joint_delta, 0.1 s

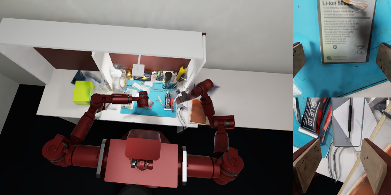R joints 152 -74 -118 -88 46 127 12, 425 -255 160, 13 6 -99, 43 -90 0, 40. L joints 15 103 13 -65 -77 73 -54, 408 29 35, 5 -3 -100, -45 -89 0, 74. Camera 35 -10 1263, 33 2 -94, 9 -100 1

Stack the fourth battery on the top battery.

R498501498501500497497500 L480407482310547526404500
